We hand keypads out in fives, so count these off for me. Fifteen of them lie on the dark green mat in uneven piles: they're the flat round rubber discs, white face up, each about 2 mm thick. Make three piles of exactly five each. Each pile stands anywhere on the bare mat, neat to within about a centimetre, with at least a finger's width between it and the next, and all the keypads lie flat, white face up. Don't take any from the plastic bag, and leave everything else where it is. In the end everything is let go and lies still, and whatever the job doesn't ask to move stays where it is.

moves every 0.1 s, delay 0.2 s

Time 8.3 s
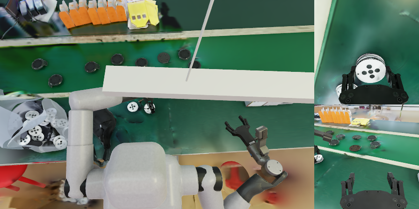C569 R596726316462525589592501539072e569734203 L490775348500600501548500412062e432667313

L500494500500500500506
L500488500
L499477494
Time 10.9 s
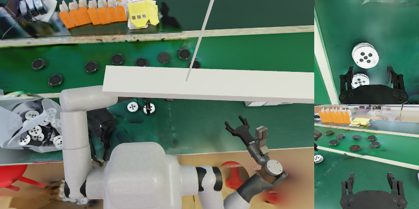C569 R596726316462525589592501539072e569734203 L489764344501600500499500400072e430655309

L503515499498506499500
L502513498
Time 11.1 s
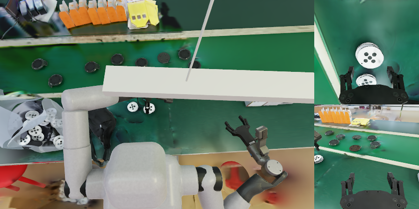C569 R596726316462525589592501539072e569734203 L489767346500600502490502401072e430657310

L501508498
L501504499e496508503
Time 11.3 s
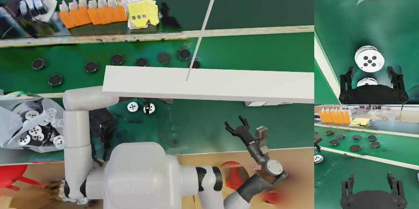C569 R596726316462525589592501539072e569734203 L489769346501600501489501401072e430660311

Le496507502
L501501498
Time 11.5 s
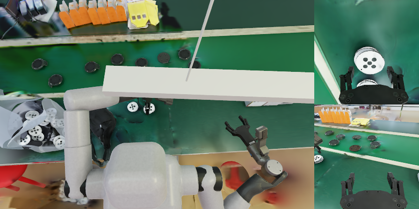C569 R596726316462525589592501539072e569734203 L489770346500600501489501401072e430661311

hold
hold
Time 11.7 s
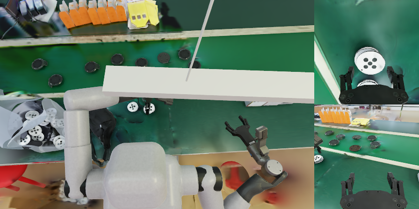C569 R596726316462525589592501539072e569734203 L489770346501600501489501401072e429662311

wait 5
L501504499
L502507498
L502507498
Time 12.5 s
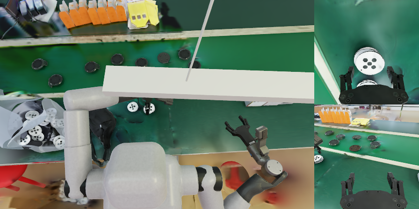C569 R596726316462525589592501539072e569734203 L489770346501600500489500401072e429663311

L502506499e497511503
L501507500e496513503
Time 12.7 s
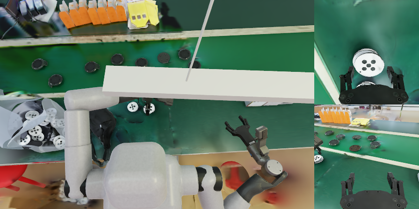C569 R596726316462525589592501539072e569734203 L489772345501600500489500401072e429664312

L501508499
L500508500
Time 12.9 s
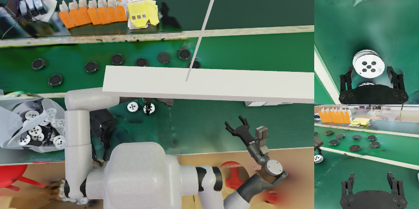C569 R596726316462525589592501539072e569734203 L490773345500600501488501401072e429665312

L500505501
L500502501
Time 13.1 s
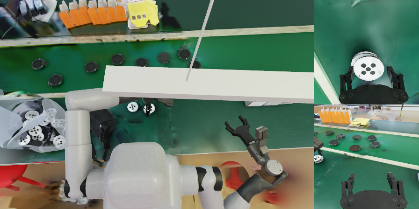C569 R596726316462525589592501539072e569734203 L490775345501600500489500401072e428667313

hold
hold
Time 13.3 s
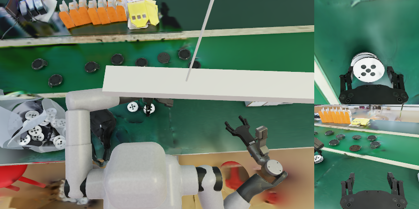C569 R596726316462525589592501539072e569734203 L490775345501600500489500401072e428668313

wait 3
L500500501500500500485
L500500501500500500485
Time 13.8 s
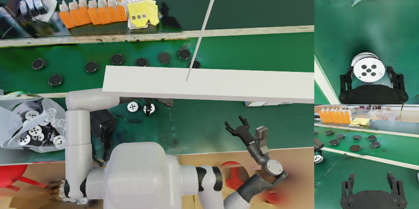C569 R596726316462525589592501539072e569734203 L490775345501600500489500401072e428668313

L500500500500500500489
L500500499500500500495
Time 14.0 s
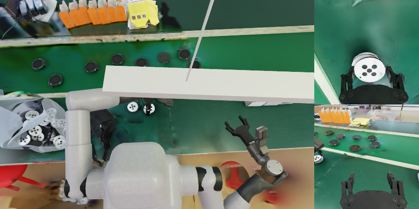C569 R596726316462525589592501539072e569734203 L490775345501600500489501401062e428668313

L500500499500500500495
L500500499500500500495
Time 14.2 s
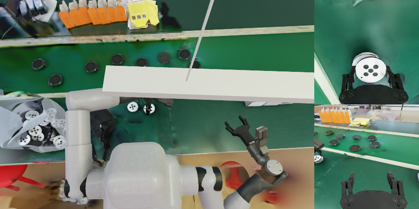C569 R596726316462525589592501539072e569734203 L490775345501600500489501401062e428668313

L500495498500500500505
L500489498
L497485487
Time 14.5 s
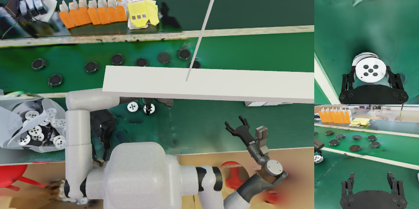C569 R596726316462525589592501539072e569734203 L490775345501600501489501401062e428667313

L493485477
L489489462
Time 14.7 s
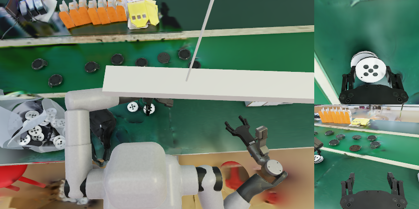C569 R596726316462525589592501539072e569734203 L489772343500600500489501401062e426666312

L487492454
L489494456
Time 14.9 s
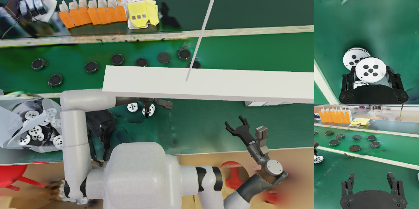C569 R596726316462525589592501539072e569734203 L487770336500600501489501401062e422664311

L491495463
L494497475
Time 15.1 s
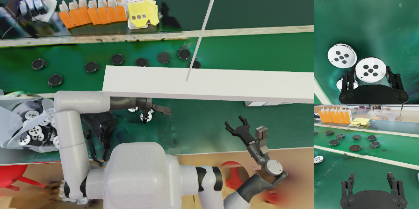C569 R596726316462525589592501539072e569734203 L485769327500600501489501401060e417664310

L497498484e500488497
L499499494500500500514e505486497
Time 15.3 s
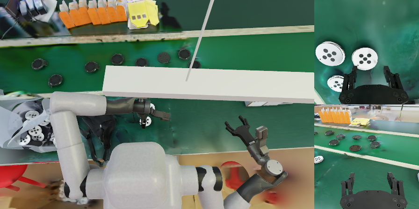C569 R596726316462525589592501539072e569734203 L483768322500600501489501401057e414664310

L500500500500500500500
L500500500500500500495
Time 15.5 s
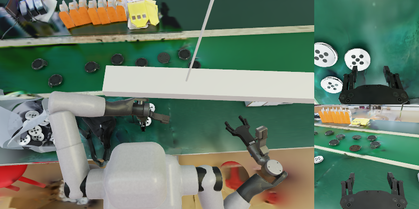C569 R596726316462525589592501539072e569734203 L483768319501600500489500401059e414663309

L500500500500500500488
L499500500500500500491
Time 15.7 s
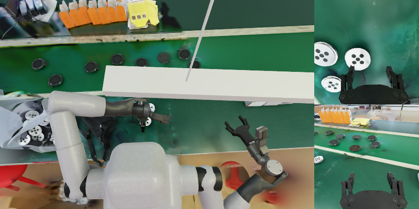C569 R596726316462525589592501539072e569734203 L483768319501600500489500401066e415662309

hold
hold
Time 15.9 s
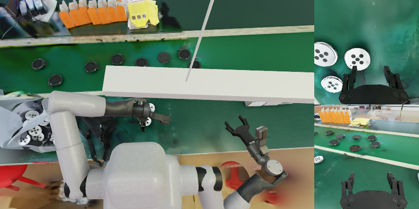C569 R596726316462525589592501539072e569734203 L483768319501600500489500401058e415662309

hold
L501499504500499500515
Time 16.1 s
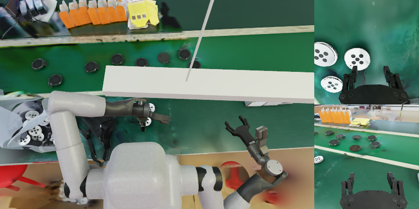C569 R596726316462525589592501539072e569734203 L483768319501600500489500401057e415662309

L501499507500497500515
L501500509501492500511
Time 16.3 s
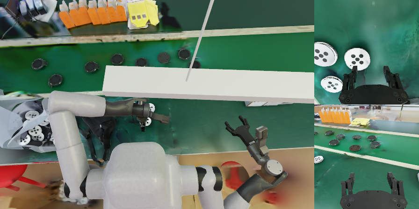C569 R596726316462525589592501539072e569734203 L483768319501600499489499401062e415662309

L501500508501488500500e508492499
L502500506500485500500e509491499
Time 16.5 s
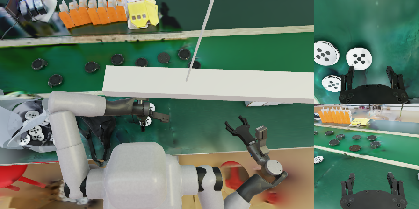C569 R596726316462525589592501539072e569734203 L483768321501600500494500400072e415662309

L499499512501483502500
L500500509500482501500
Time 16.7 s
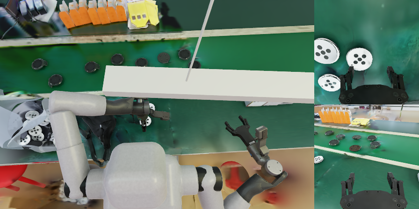C569 R596726316462525589592501539072e569734203 L484768321502600499502499400072e415661309

L502501507500482500500e508493499
L502502507501482500500e513485497
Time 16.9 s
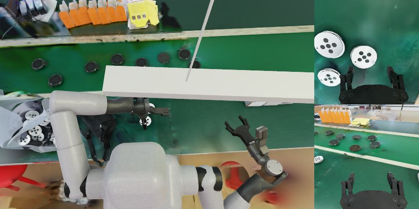C569 R596726316462525589592501539072e569734203 L483768324500600500518500402072e417661309

L499502510502483501500
L499503508501483501500
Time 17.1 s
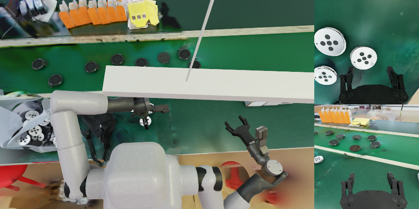C569 R596726316462525589592501539072e569734203 L484769324501600499532499405072e418659309

L499505507501483501500
L499506506501486501500
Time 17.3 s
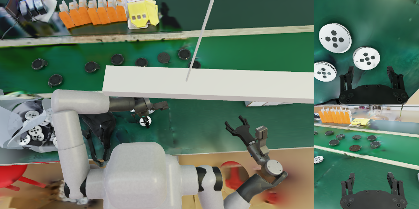C569 R596726316462525589592501539072e569734203 L484769325501600499543499410072e420657309

L499506504501489501500
L500507502501494500500
